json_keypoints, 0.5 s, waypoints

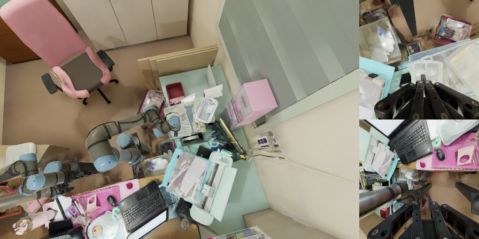R 165 23 347, 9 41 -91, -8 -90 -42, 22. L 83 692 148, 0 1 -100, -91 42 0, 1. Camera 366 594 1547, -25 11 -96, 39 92 1
{"right": {"points": [153.6, -26.7, 455.8, 166.6, 41.9, 355.9, 163.4, 3.5, 338.2]}, "left": {"points": [83.5, 690.9, 268.3, 74.0, 695.9, 148.3, 92.6, 687.2, 148.3]}}

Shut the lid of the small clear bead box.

{"right": {"points": [153.6, -26.7, 455.7, 166.6, 41.8, 355.7, 163.3, 3.6, 338.1]}, "left": {"points": [84.2, 692.1, 290.6, 56.5, 704.9, 170.6, 111.8, 678.9, 170.6]}}
